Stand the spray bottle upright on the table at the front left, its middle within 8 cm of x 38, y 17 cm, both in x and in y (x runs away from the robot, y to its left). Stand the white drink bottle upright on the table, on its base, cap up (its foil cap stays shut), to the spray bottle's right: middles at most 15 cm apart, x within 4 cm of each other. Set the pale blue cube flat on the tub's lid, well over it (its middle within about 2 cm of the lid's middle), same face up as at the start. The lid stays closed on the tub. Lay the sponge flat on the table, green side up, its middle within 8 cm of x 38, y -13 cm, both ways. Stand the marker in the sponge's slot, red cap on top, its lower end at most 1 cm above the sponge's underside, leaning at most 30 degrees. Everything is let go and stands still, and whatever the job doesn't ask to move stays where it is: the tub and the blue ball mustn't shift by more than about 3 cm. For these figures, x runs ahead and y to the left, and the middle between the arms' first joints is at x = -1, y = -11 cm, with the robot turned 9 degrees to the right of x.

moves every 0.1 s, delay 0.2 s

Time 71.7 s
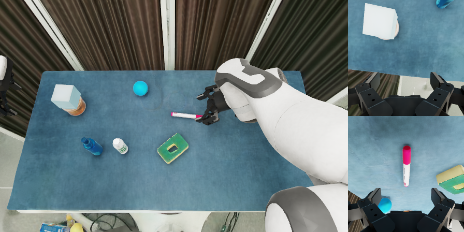C568 R517702338435576506489499401085e555578244 L369667330502600500512500401085e418560230

R492534508
R495524508
R497516508
R499508504
R501502500
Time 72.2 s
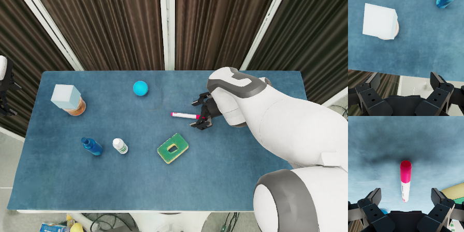C568 R514715338435576505489498401085e554585250 L369667330502600500512500401085e418560230

hold
hold
R502500499501501498460
R502500499501501498460
R501500499501501498460
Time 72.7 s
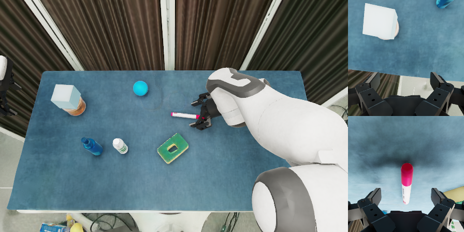C568 R513716338435575506489498401083e554586251 L369667330502600500512500401085e418560230

R501500498501501499460
R501500497500500499460
R501499496500500500460
R501498497500500500460
R501498498500500500466
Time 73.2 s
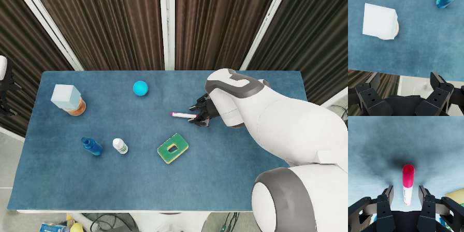C568 R514716339436576507488500401039e554586251 L369667330502600500512500401085e418560230

R501499498500500500475
R500499499500500500484
R500499500500500500484
R500499500500500500484
hold
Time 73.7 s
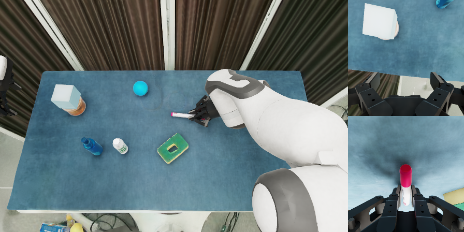C568 R514716338436576507488500401016e554585250 L369667330502600500512500401085e418560230

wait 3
R501493498
R501486496
R501467496
R501450496
R501437496
R501431494
R503431492496500499490
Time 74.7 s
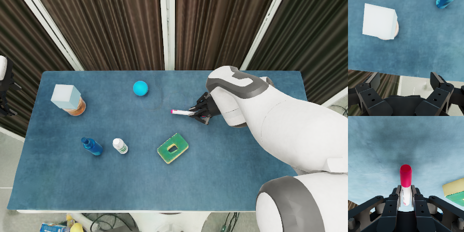C568 R514708339436576509488502401016e554581246 L369667330502600500512500401085e418560230

R503433490496500499490
R503436492495499499490
R502438494495499498490
R503458494495500498490
R503477495495500498490
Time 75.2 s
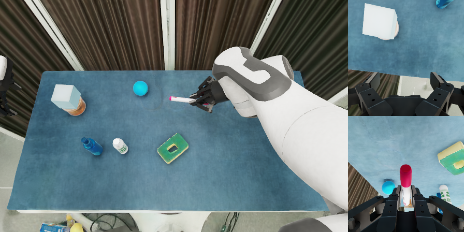C568 R513681339435575510488503401016e553570234 L369667330502600500512500401085e418560230

R503495495495500498490
R503505495495499498490
R503507495495499498490
R503506496495499498490
R502504498496500498490
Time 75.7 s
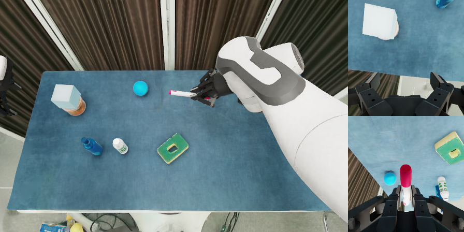C568 R513672339435575510488503401016e553567228 L369667330502600500512500401085e418560230

R500503501
R499502503
R499501504
R499500504
R500499504
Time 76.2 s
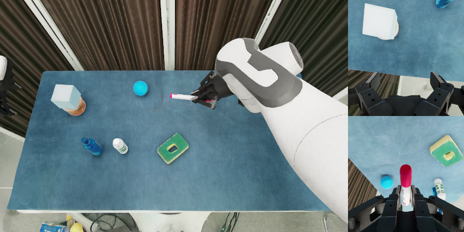C568 R514673337436577507488499401016e553567229 L369667330502600500512500401085e418560230

R500499504
R500499502
hold
hold
hold
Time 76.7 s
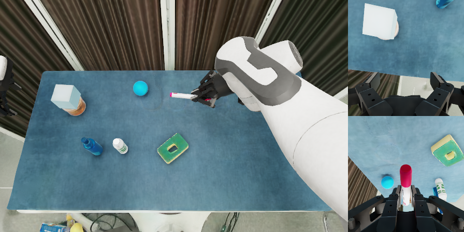C568 R514673338436577507488499401016e553567229 L369667330502600500512500401085e418560230

hold
R499501499500500498490
R497502498499501495490
R494504493498502489490
R491505489498503483490
R488505485498504478490
R487504480499505475490
